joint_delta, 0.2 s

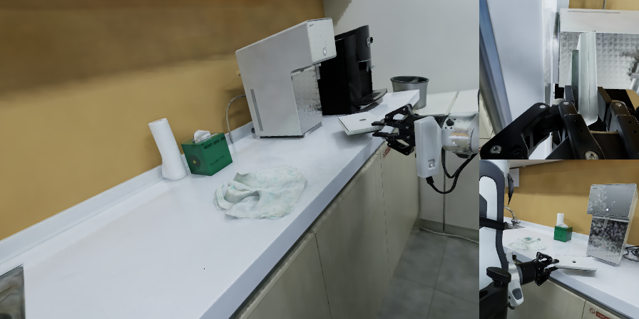R joints -31 28 -14 -159 151 82 -88, 431 -269 42, 96 -26 -2, 2 0 100, 25. Camera 191 450 281, 73 -60 -32, -68 -69 -26

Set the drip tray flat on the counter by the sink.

R521404517452441554496475
